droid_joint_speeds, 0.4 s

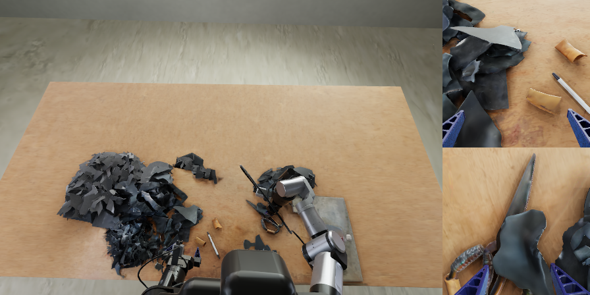R joints -55 -31 32 -57 -61 84 -139, 442 -166 56, -4 29 -96, 94 -32 -13, 61. L joints 50 17 -13 -140 10 29 92, 231 217 104, 78 -12 -62, -13 -99 2, 103. Camera 64 44 1333, 49 3 -87, 5 -100 0

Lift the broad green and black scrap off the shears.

[-0.02, 0.17, 0.04, 0.32, 0.06, -0.20, -0.14, 0.42, 0.00, 0.00, 0.00, 0.00, 0.00, 0.00, 0.00, 0.00]
